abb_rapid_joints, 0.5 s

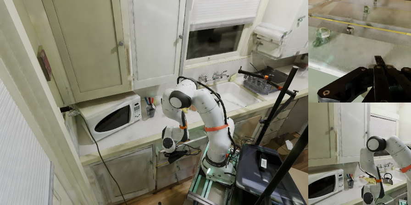R joints 2 36 -5 -145 -108 154 140, 326 -75 -115, 10 -47 -88, 57 75 -34, 0. Camera -9 792 1095, 40 -69 -60, -87 -50 0
MoveAbsJ [2.5,36.1,-5.4,-145.2,-108.1,154.3,140.1], vmax, fine, tool0;
g_MoveTo 0.0;

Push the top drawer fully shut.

MoveAbsJ [1.3,38.8,-6.7,-140.3,-112.4,151.9,141.7], vmax, fine, tool0;
